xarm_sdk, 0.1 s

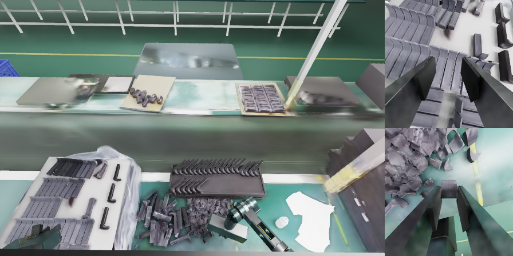R 291 -142 86, 1 -1 -100, -34 -94 0, 20. L 283 555 179, 64 8 -76, 21 -97 7, 34. Base. Camera 109 2 1003, 66 0 -75, 1 -100 1
right.set_servo_cartesian([291.1, -141.7, 86.1, 179.9, -0.5, -20.1])
right.set_gripper_position(210)
left.set_servo_cartesian([283.1, 554.5, 179.3, 174.4, -40.0, 16.0])
left.set_gripper_position(364)
base.move(0.0, 0.0, 0.0)

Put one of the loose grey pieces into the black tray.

right.set_servo_cartesian([290.8, -142.0, 98.0, 180.0, -0.5, -20.1])
right.set_gripper_position(162)
left.set_servo_cartesian([283.3, 554.5, 179.3, 174.5, -40.0, 16.0])
left.set_gripper_position(361)
base.move(0.3, -0.2, 0.0)
